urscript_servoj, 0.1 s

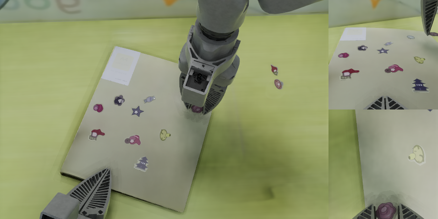R joints 31 -27 -122 -93 7 4 60, 495 -40 53, 3 5 -100, 40 91 6, 25. L joints 128 12 -5 -137 -3 12 -19, 362 147 28, 83 -37 -42, -41 -91 0, 0. Camera 34 55 817, 51 -3 -86, -6 -100 0
servoj([0.5458, -0.4666, -2.1261, -1.6231, 0.1255, 0.0763, 1.0398]) # right
rq_move(201) # right
servoj([2.2422, 0.2060, -0.0848, -2.3878, -0.0473, 0.2081, -0.3238]) # left
rq_move(255) # left

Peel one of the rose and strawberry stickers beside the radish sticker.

servoj([0.5588, -0.5343, -2.1576, -1.6097, 0.0903, 0.1730, 1.0339]) # right
rq_move(209) # right
